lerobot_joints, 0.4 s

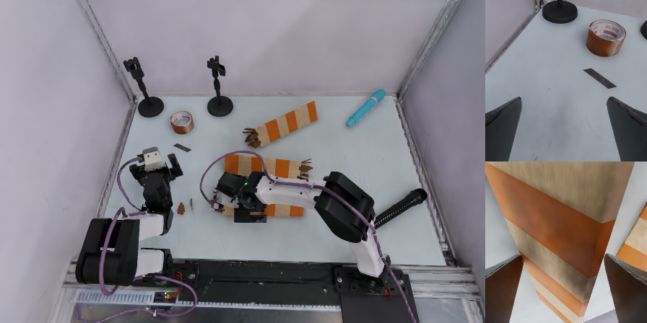R joints 63 118 83 -45 17 -29, 239 13 35, 35 2 -94, 94 0 35, 85. L joints -1 73 9 58 -21 -3, 336 355 128, 94 33 -8, 33 -94 3, 86. Camera -184 21 963, 53 6 -85, 4 -100 -4
{"right_j1.pos": 63.3, "right_j2.pos": 117.8, "right_j3.pos": 83.4, "right_j4.pos": -45.2, "right_j5.pos": 16.9, "right_j6.pos": -29.1, "right_grip.pos": 99, "left_j1.pos": -0.7, "left_j2.pos": 73.3, "left_j3.pos": 9.4, "left_j4.pos": 58.3, "left_j5.pos": -20.6, "left_j6.pos": -2.5, "left_grip.pos": 100}

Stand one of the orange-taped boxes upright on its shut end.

{"right_j1.pos": 63.3, "right_j2.pos": 118.7, "right_j3.pos": 81.1, "right_j4.pos": -44.2, "right_j5.pos": 16.9, "right_j6.pos": -29.6, "right_grip.pos": 100, "left_j1.pos": -0.7, "left_j2.pos": 73.3, "left_j3.pos": 9.4, "left_j4.pos": 58.3, "left_j5.pos": -20.6, "left_j6.pos": -2.5, "left_grip.pos": 100}
